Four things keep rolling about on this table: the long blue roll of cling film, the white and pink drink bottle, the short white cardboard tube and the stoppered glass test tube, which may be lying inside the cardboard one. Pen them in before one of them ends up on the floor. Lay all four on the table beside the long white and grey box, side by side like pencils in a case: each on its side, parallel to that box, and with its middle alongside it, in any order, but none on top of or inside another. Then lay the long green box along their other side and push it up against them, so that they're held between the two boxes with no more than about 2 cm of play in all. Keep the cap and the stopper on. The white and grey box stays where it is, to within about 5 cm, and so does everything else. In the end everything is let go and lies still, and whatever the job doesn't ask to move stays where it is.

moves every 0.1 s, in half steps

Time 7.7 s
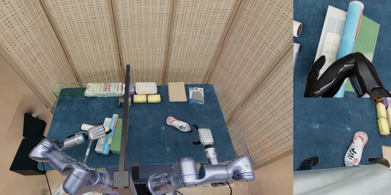C555 R585774365446575538501455589097e612702291 L436781376525592531596472505071e386706322

L524510505503516514500
L516510505502514512500
L516514505503514514500
L516514507505514513500
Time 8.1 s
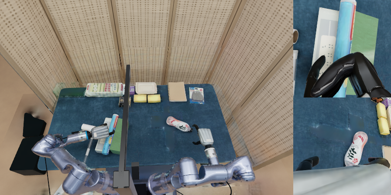C555 R585774365446575538501455589097e612702291 L439783378519593531598481495071e388704326

L511512503503512510500
L509508500501508506500
L507510501501506506500
L505514502502508508500
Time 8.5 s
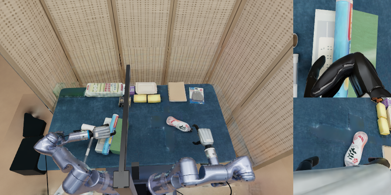C555 R585774365446575538501455589097e612702291 L441785378516594531598487489071e390704329

L504516500503510510500
L504514500504508507500
L503508498
L503502498
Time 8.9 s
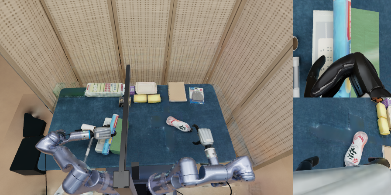C555 R585774365446575538501455589097e612702291 L441787378514593533598491484071e391705330

hold
hold
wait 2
L500514500
L500526500
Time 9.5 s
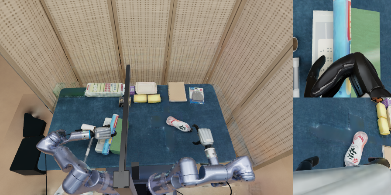C555 R585774365446575538501455589097e612702291 L441788378514593533598491484071e392707330

L504536495
L506538494
L506530494
L504518495
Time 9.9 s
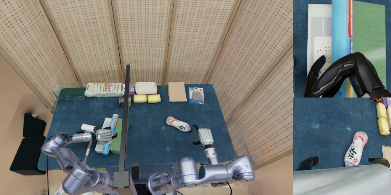C555 R585774365446575538501455589097e612702291 L442795378514593533598491484071e394713329

L501508497498500501460
L501504497498500501460
L500502500500500500460
L500500500500500500463
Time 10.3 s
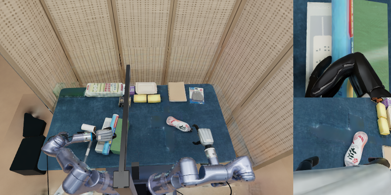C555 R585774365446575538501455589097e612702291 L442795378513594532598492484043e394714329

L500500500499500498463
L500500500499500498463
L500486500
L500470500
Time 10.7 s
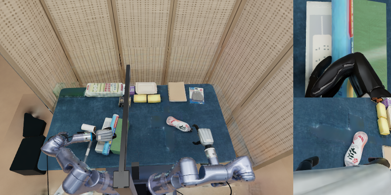C555 R585774365446575538501455589097e612702291 L442794377514594531598491484043e394712329

L498456504
L498450505
L499468507
L498486508
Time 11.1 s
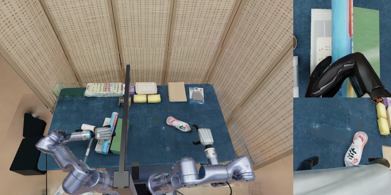C555 R585774365446575538501455589097e612702291 L442787377514594532598491484043e392704330

L499496503
L501496502
L501496502
L499496503
L501496502
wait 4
L528498496502500503490
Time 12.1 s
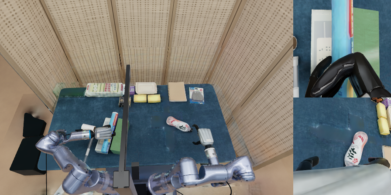C555 R585774365446575538501455589097e612702291 L443787377513594532598491484043e392703330

L555496492
L566496490498500505490
L565496493500500509490
L567496492502500508490
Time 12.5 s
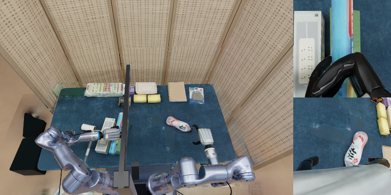C555 R585774365446575538501455589097e612702291 L457785375510594533599495483043e394697333

L541498495
L540502493498500505490
L555504492499500507490
L573502486500502504490
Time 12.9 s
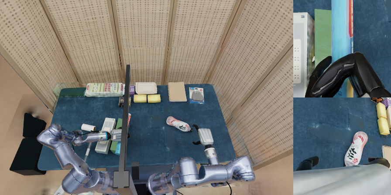C555 R585774365446575538501455589097e612702291 L468785374506594534599499483043e396696335

L543504491
L541520491498500504490
L551534492499500507490
L566536483498502505490
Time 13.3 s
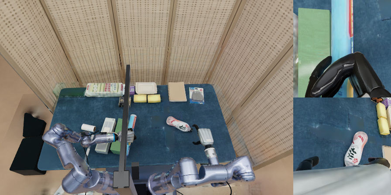C555 R585774365446575538501455589097e612702291 L478789373503594535599503483043e399700338

L549550486498500505490
L533562488498500505490
L523562492498500505490
L518544492
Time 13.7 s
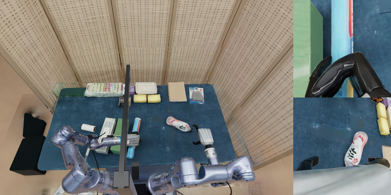C555 R585774365446575538501455589097e612702291 L485800371500594535598507483043e404709339

L510536494499500503490
L502534496
L502532495
L503526494
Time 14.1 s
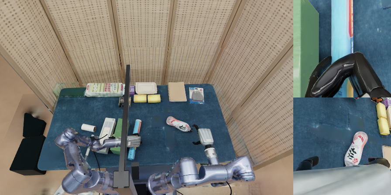C555 R585774365446575538501455589097e612702291 L486806371498594535598508483043e406714338

L503520494500502500490
L502518495
L502514495
L502514495
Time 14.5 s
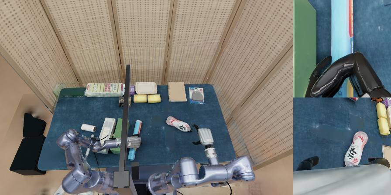C555 R585774365446575538501455589097e612702291 L486809371498594535598508483043e408716338

L500516496
L500516496
L502508495498500501523
L502504495498500501523
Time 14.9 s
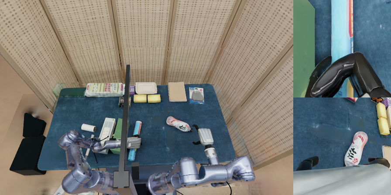C555 R585774365446575538501455589097e612702291 L486811371498594535598508483047e409718338

L501502497500500500517
L499502498501500502506
L499504498
L498504497
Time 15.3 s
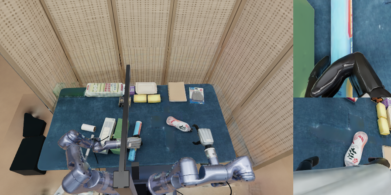C555 R585774365446575538501455589097e612702291 L486811371498594535598508483053e409718338

L496504498
L499502498
hold
hold
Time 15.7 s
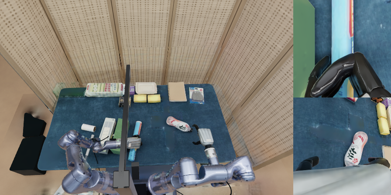C555 R585774365446575538501455589097e612702291 L486811371498594535598509483053e408717338

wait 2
L502476499
L503452498
L490420499498500501500
L478402494495498503500
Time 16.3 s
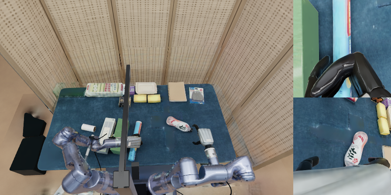C555 R585774365446575538501455589097e612702291 L486799369498594533598508482053e403708338

L449412487495496503496
L423432477495496503500
L416468474496498505500
L424488476498498504500
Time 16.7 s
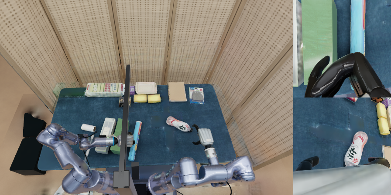C555 R585774365446575538501455589097e612702291 L472788364496596529598509483053e395693335

L430498473497498502500
L456498484
L456502484497498502494
L442504478497498502494
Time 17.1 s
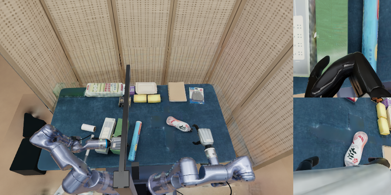C555 R585774365446575538501455589097e612702291 L462788359495596526598510484052e391689331

L429508476498498504500
L454504485
L454504485497500502500
L442504478496498500500
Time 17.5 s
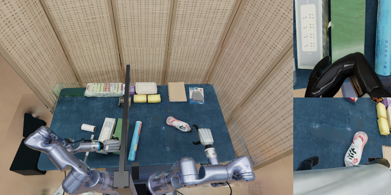C555 R585774365446575538501455589097e612702291 L451789355493597524598511485051e389687328

L428508474497498502500
L455504482
L455504482497500502494
L443504477496498500494
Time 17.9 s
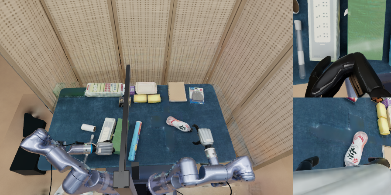C555 R585774365446575538501455589097e612702291 L440790350492597521598511485046e386686325

L430508473497498502500
L457504481
L457504481497500502500
L442504475497498502500
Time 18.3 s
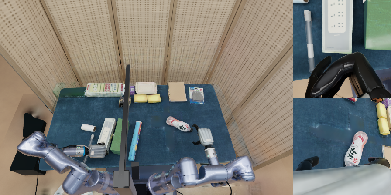C555 R585774365446575538501455589097e612702291 L429791346491598519598512486044e384687322

L429508472495498503500
L456504479
L460506482
L447512475496498500500
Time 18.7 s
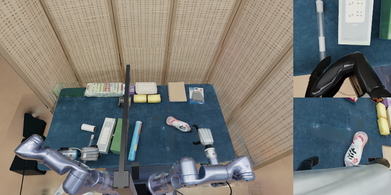C555 R585774365446575538501455589097e612702291 L418793342490598517598513486044e382689318

L434518469492498502500
L461510481
L467520482
L462530482497498499500
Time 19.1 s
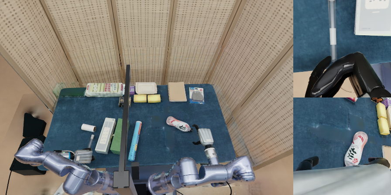C555 R585774365446575538501455589097e612702291 L408797338489598514598513487044e380694315

L462532478494498501500
L472524484
L482516489
L491518492
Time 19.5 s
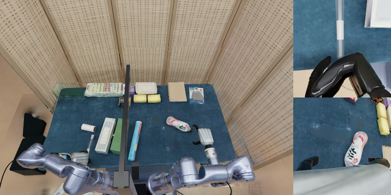C555 R585774365446575538501455589097e612702291 L402802336488598513598514487044e379701313

L494520494497498499500
L495520496
L496514500
L497514499
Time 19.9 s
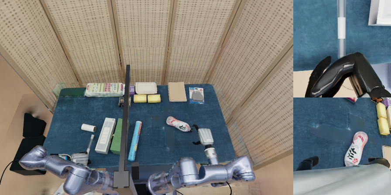C555 R585774365446575538501455589097e612702291 L401805335488599511598514487044e380706312

L497514499498500501500
L498514497
L496512498
L496506498
